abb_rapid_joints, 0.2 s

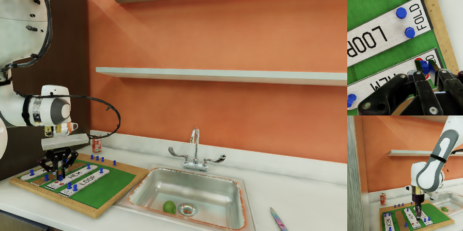R joints 12 9 16 -149 -5 158 -32, 386 217 173, 1 0 -100, -89 45 0, 12. Camera -78 -368 532, 95 28 -16, 29 -96 5
MoveAbsJ [12.2,8.8,15.9,-148.8,-5.4,157.7,-32.4], vmax, fine, tool0;
g_MoveTo 12.3;

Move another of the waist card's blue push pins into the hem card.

MoveAbsJ [12.3,9.1,15.8,-148.0,-5.6,157.2,-32.3], vmax, fine, tool0;
g_MoveTo 0.3;
